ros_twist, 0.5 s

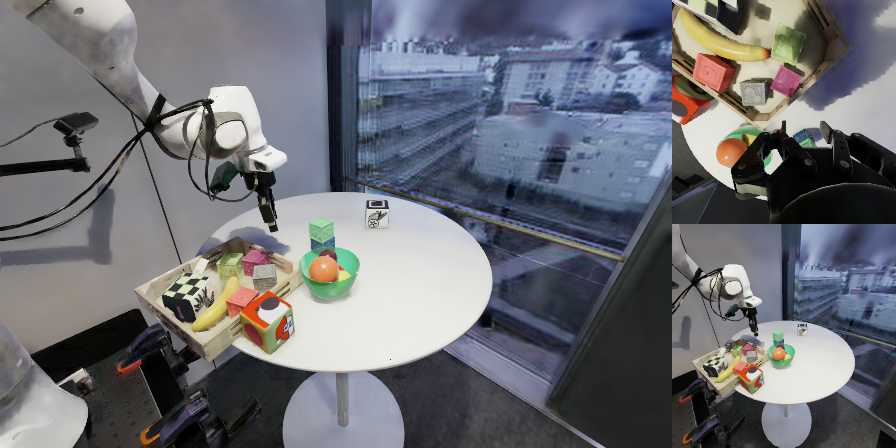R 538 122 140, 15 -2 -99, 55 83 6, 61. Camera 181 -491 502, 61 63 -47, 71 -70 -1

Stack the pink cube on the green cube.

twist: {linear: {x: -0.126, y: 0.054, z: -0.074}, angular: {x: 0.13, y: 0.24, z: -0.86}}
gripper: {position: 0.061}
